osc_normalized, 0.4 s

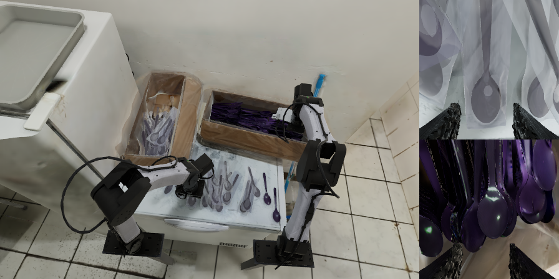R 495 -356 159, 28 -27 -92, 87 -32 36, 40. L 204 78 53, 2 -3 -100, -12 -99 3, 43. Camera -97 2 984, 52 2 -86, 6 -100 1

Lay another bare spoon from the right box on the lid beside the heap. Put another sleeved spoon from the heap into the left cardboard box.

[0.014, -0.005, -0.068, -0.004, -0.005, 0.001, 0.13, -0.004, -0.004, -0.056, 0.001, -0.005, 0.003, 0.09]
